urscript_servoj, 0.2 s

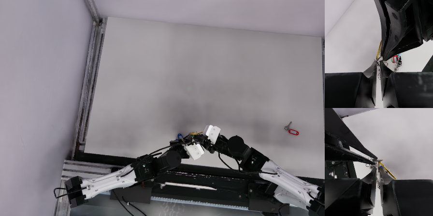R joints 59 73 45 10 -11 -2, 184 56 206, 32 90 -30, 94 -34 -1, 1. L joints -66 42 36 -16 -21 13, 176 85 217, 68 -65 -35, -73 -60 -33, 3. Camera 11 173 1369, 23 3 -97, 11 -99 0
servoj([1.0245, 1.2791, 0.7885, 0.1681, -0.1852, -0.0424]) # right
rq_move(251) # right
servoj([-1.1460, 0.7412, 0.6215, -0.2716, -0.3643, 0.2206]) # left
rq_move(245) # left

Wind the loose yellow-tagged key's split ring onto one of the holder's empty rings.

servoj([1.0267, 1.2776, 0.7850, 0.1747, -0.1624, -0.0417]) # right
rq_move(255) # right
rq_move(255) # left
